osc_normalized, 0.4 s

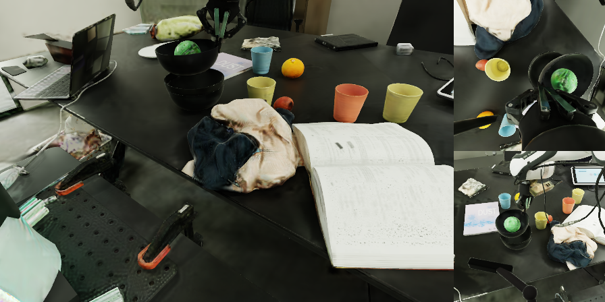R 611 202 167, -11 16 -98, -56 81 19, 3. Camera 53 -317 378, 60 54 -59, 65 -76 -2

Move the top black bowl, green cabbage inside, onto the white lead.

[0.039, 0.334, 0.025, 0.000, 0.000, 0.000, 0.99]
